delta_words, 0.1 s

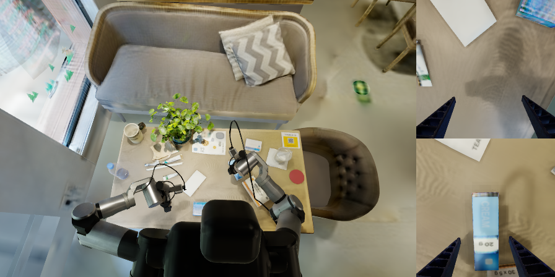R 172 1289 340, -11 97 23, 90 0 43, 68. L -214 1263 166, 16 99 5, 30 0 -95, 95. Camera 1355, 0 92 38, 100 0 0

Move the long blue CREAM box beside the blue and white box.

R right 1 away 3 tipaway 0 open 1
